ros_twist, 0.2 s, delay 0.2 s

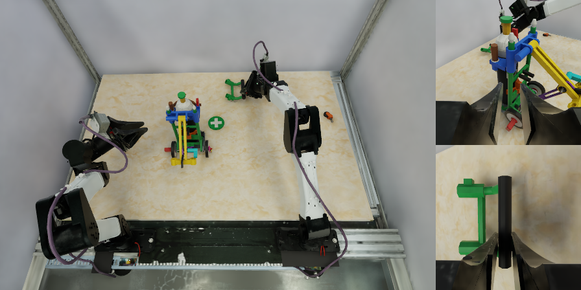R 627 -124 38, 68 41 -61, -1 -83 -56, 16. L 309 228 247, 57 -81 14, -81 -58 0, 23. Camera -158 -46 946, 49 4 -87, 1 -100 -4

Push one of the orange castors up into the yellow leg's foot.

right_twist: {linear: {x: 0.004, y: 0.000, z: 0.005}, angular: {x: 0.00, y: 0.00, z: 0.00}}
right_gripper: {position: 0.000}
left_twist: {linear: {x: 0.000, y: 0.000, z: 0.000}, angular: {x: 0.00, y: 0.00, z: 0.00}}
left_gripper: {position: 0.022}
